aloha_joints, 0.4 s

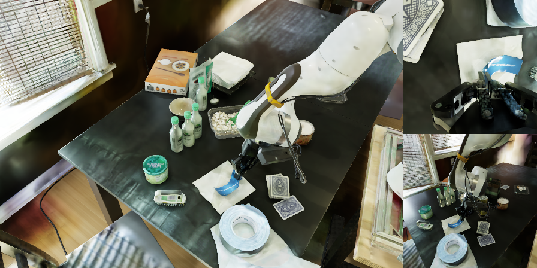R joints 26 34 -6 -126 86 163 -28, 523 175 42, 19 34 -92, 50 77 39, 8. Camera 356 819 955, 30 -61 -73, -90 -44 0
[0.450, 0.600, -0.101, -2.196, 1.510, 2.840, -0.496, 0.09]

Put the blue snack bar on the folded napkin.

[0.422, 0.642, -0.088, -2.132, 1.504, 2.857, -0.484, 0.41]
